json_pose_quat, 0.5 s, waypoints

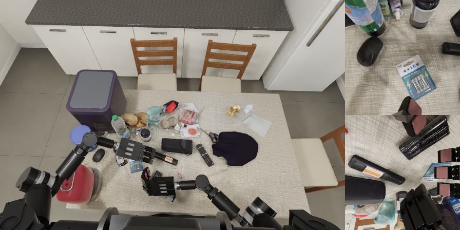R 303 79 61, -22 41 -89, 62 76 20, 71, tips -28 91 161, -10 161 186, -20 186 164, -16 207 136. L 415 255 123, -71 -13 -69, -60 63 50, 115, tips -31 -93 163, 50 -213 208, 42 -241 185, 42 -259 153. Camera 79 -17 1371, 47 1 -88, 3 -100 0
{"right": {"position": [0.303, 0.079, 0.061], "rotation": [0.172, -0.305, -0.922, -0.163], "gripper": 0.071, "thumb": [-0.028, 0.091, 0.161], "index": [-0.010, 0.161, 0.186], "middle": [-0.020, 0.186, 0.164], "ring": [-0.016, 0.207, 0.136]}, "left": {"position": [0.415, 0.255, 0.123], "rotation": [0.377, 0.417, -0.819, -0.112], "gripper": 0.115, "thumb": [-0.031, -0.093, 0.163], "index": [0.050, -0.213, 0.208], "middle": [0.042, -0.241, 0.185], "ring": [0.042, -0.259, 0.153]}}

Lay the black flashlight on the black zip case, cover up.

{"right": {"position": [0.311, 0.088, 0.061], "rotation": [0.191, -0.296, -0.923, -0.156], "gripper": 0.070, "index": [-0.012, 0.163, 0.187], "middle": [-0.020, 0.186, 0.163], "ring": [-0.016, 0.207, 0.137]}, "left": {"position": [0.420, 0.273, 0.127], "rotation": [0.385, 0.431, -0.811, -0.095], "ring": [0.041, -0.259, 0.152]}}
